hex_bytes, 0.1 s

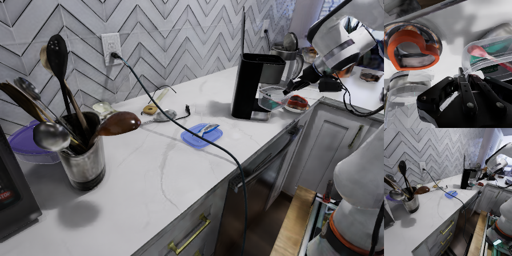R 448 366 919, -42 80 42, -84 -17 -52, 7. Camera 469, 3 53 84, 100 -6 0

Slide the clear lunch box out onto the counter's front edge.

8B78887867F78137F3FF2
